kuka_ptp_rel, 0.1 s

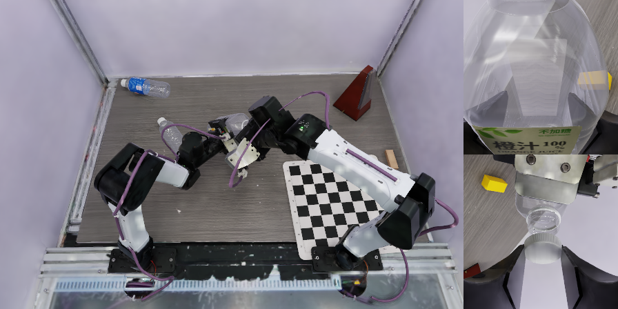R joints 47 85 82 -47 5 -97, 311 -40 251, 50 42 -75, 42 64 64, 38. L joints -33 106 38 66 17 44, 393 22 136, 65 -76 -2, -57 -46 -68, 68. Camera -178 5 949, 50 3 -87, 0 -100 -3

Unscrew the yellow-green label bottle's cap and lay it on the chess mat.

R: PTP_REL {A1 0.07, A2 0.08, A3 -0.03, A4 0.04, A5 0.04, A6 0.05}
R: GRIP(0.0)
L: PTP_REL {A1 0.00, A2 0.01, A3 -0.02, A4 0.05, A5 0.00, A6 0.00}
L: GRIP(27.9)
